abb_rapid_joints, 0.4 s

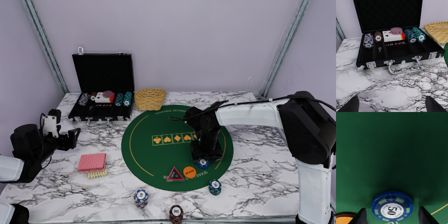R joints 43 116 81 -56 0 38, 269 -150 19, -1 0 -100, 8 -100 0, 58. L joints 1 80 12 50 9 4, 352 381 99, 95 -13 -29, -15 -99 -3, 78. Camera -160 -6 637, 76 0 -65, 0 -100 1
T_ROB_R: MoveAbsJ [42.9,115.6,80.8,-56.0,-0.3,38.1], vmax, fine, tool0;
T_ROB_R: g_MoveTo 58.5;
T_ROB_L: MoveAbsJ [1.1,79.7,12.5,49.5,9.3,4.3], vmax, fine, tool0;
T_ROB_L: g_MoveTo 78.0;

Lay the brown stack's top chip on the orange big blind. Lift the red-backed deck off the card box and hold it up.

T_ROB_R: MoveAbsJ [48.5,112.3,80.8,-59.5,-0.4,43.7], vmax, fine, tool0;
T_ROB_R: g_MoveTo 58.0;
T_ROB_L: MoveAbsJ [2.9,68.4,22.0,12.4,20.5,22.6], vmax, fine, tool0;
T_ROB_L: g_MoveTo 77.6;
